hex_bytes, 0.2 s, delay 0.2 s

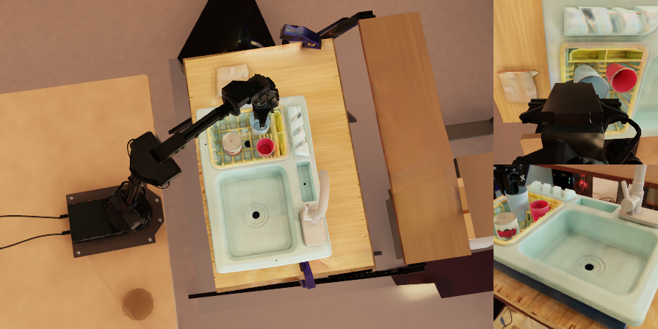R 22 1264 378, 0 100 -7, 14 -7 -99, 6. Camera 1381, -1 98 20, 100 1 0

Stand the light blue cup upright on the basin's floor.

7F18166F67F87F77FCFFF
